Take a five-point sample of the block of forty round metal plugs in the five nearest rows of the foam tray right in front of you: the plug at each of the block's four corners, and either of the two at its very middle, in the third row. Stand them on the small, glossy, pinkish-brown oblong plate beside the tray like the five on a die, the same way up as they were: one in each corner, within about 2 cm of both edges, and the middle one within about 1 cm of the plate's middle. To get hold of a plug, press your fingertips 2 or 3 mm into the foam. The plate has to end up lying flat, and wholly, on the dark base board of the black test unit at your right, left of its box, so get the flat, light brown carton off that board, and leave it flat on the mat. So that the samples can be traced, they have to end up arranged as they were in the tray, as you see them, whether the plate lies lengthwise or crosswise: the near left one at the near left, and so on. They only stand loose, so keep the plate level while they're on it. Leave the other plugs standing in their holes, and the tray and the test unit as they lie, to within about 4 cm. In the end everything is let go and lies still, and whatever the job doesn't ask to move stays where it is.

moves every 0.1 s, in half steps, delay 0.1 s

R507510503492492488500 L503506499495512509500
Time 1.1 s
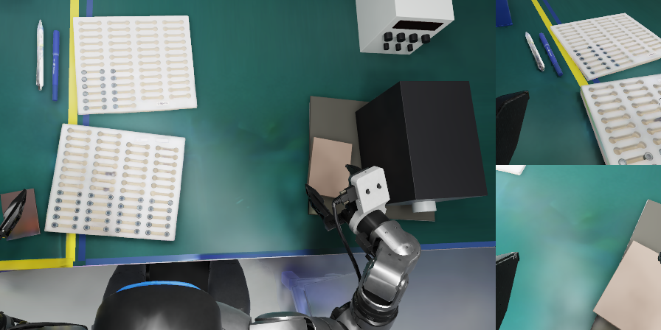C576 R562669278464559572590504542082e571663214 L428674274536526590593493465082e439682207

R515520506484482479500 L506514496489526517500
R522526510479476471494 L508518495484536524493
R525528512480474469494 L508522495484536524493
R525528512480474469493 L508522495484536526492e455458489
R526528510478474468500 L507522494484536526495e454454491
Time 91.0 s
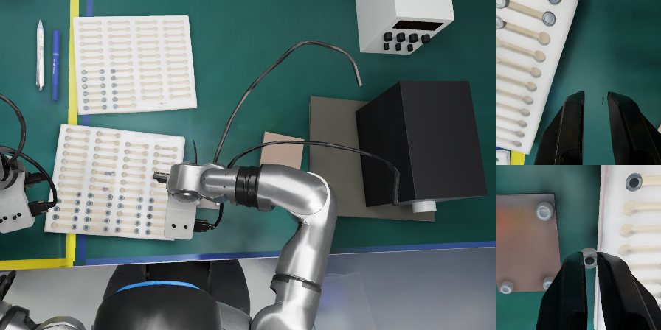C576 R504704274500600500400500509008e544641264 L431698275500600499404500473013e424633240

R536508507
R531514508
R533516508
R529514509
R525510507
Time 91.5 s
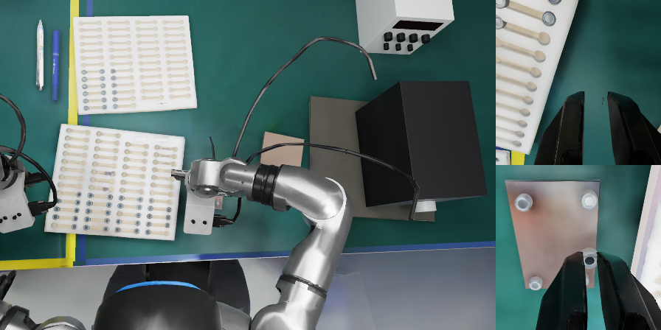C576 R509706275499600500400499507008e549640262 L431698275500600499404500473013e424633240

R521510506
R521508506
R521510506
R521508506
R516508504
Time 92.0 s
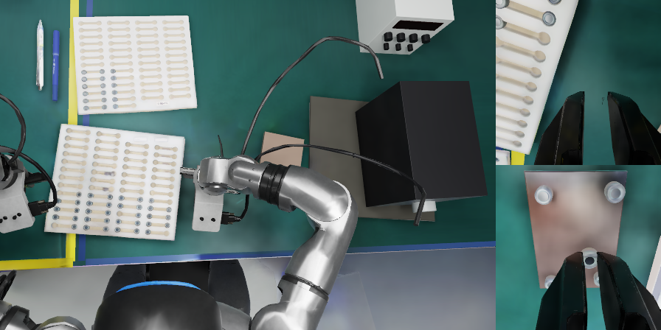C576 R513708277499600500400499507008e551641262 L431698275500600499404500473013e424633240

R512504502
R508502501
R506502500
R506502500
R506502500
R504502500
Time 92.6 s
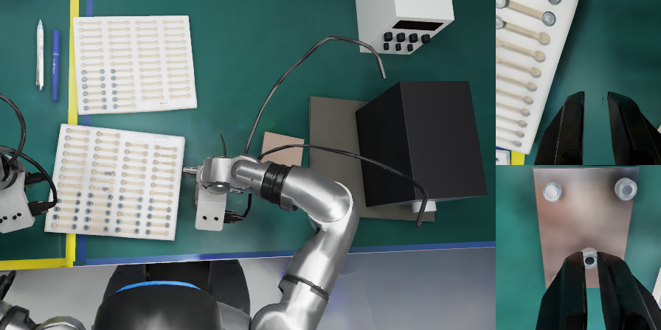C576 R514708277500600500400500507008e551641261 L431698275500600499404500473013e424633240

hold
hold
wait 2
R500512500
R500520500
R499518502
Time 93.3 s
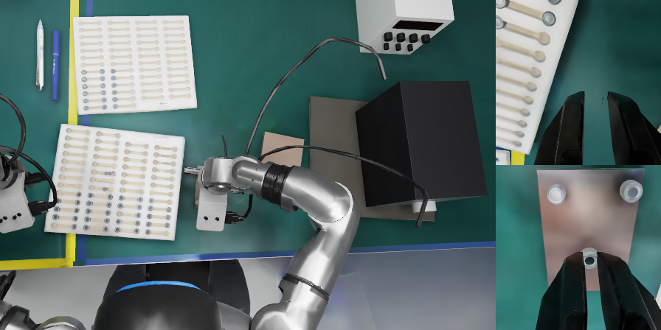C576 R514710277500600500400500507008e551641261 L431698275500600499404500473013e424633240

R497512501
R497510501
R496510499
R497510501
R498506499
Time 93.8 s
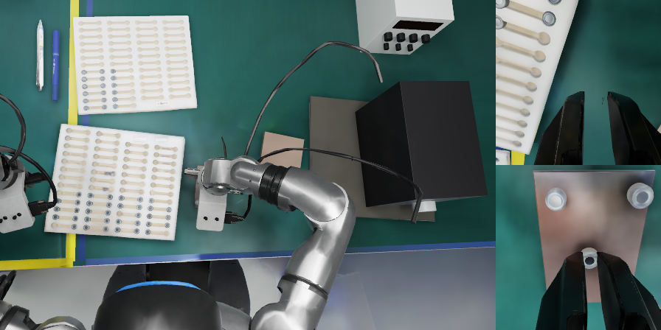C576 R515712277500600500400500508008e551643261 L431698275500600499404500473013e424633240

R498504499
R498504499500500500514
R498504499500500500509
R498504499500500500506
hold
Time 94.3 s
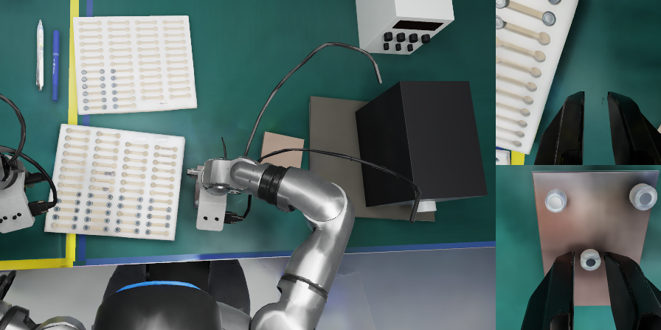C576 R515713277500600500400500508017e551643261 L431698275500600499404500473013e424633240

hold
hold
R498498499500498500527
R500496500500500500527
R500496500500500500540
R499496502500500500532
